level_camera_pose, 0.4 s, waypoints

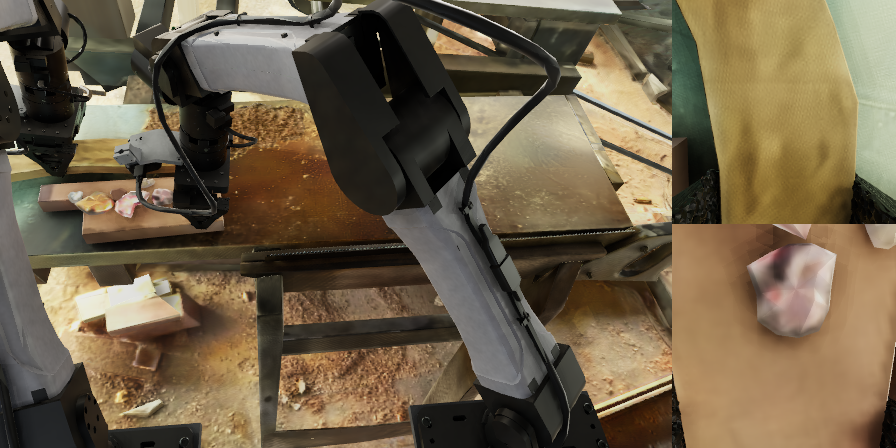R -167 537 416, -19 98 -3, -11 1 99, 87. L -389 536 489, -25 97 -6, -15 2 99, 61. Camera 564, 3 82 57, 100 -4 0
R458634354481598497489501599087 L403634372475597494485502599061

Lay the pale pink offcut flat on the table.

R458634354481598497489501599046 L403636375474597497488500599058
